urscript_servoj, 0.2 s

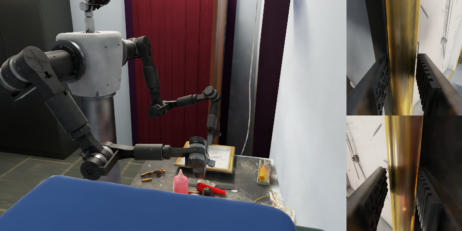R joints -60 95 81 -64 42 90 8, 553 -24 44, -6 66 -75, 6 -75 -66, 23. L joints -105 -93 98 -96 -44 95 -24, 525 224 42, 7 -72 -69, 6 -69 72, 23. Camera 799 -1082 685, -32 88 -34, 94 35 0
servoj([-1.0527, 1.6559, 1.4058, -1.1235, 0.7267, 1.5627, 0.1321]) # right
rq_move(181) # right
servoj([-1.8245, -1.6308, 1.7033, -1.6772, -0.7596, 1.6617, -0.4126]) # left
rq_move(181) # left

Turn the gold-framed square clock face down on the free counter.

servoj([-1.0512, 1.6560, 1.4059, -1.1309, 0.7269, 1.5693, 0.1384]) # right
rq_move(250) # right
servoj([-1.8266, -1.6305, 1.7045, -1.6826, -0.7605, 1.6664, -0.4187]) # left
rq_move(249) # left
